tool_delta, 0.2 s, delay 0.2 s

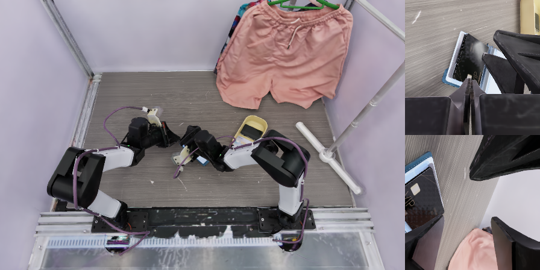R -59 882 510, -61 49 62, -35 -87 35, 59. L -119 875 492, 66 43 61, 73 -58 -36, 0. Camera 949, -1 87 50, 100 2 0

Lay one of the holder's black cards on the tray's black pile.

R504463469506500500463 L500501510500500499500
